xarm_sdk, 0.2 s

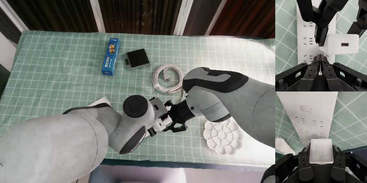R 401 -119 74, -24 69 -68, -83 -51 -23, 46. L 398 -58 49, 7 -14 -99, -85 -52 1, 1. Camera 209 -24 860, 40 1 -92, 0 -100 -1
right.set_servo_cartesian([400.8, -118.6, 74.4, -161.6, 44.2, -45.4])
right.set_gripper_position(459)
left.set_servo_cartesian([397.8, -58.5, 48.9, 179.2, -8.9, -58.4])
left.set_gripper_position(13)

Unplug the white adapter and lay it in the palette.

right.set_servo_cartesian([407.1, -117.5, 94.0, -164.4, 44.4, -47.8])
right.set_gripper_position(57)
left.set_servo_cartesian([387.2, -52.2, 21.3, 177.7, -7.1, -58.4])
left.set_gripper_position(4)
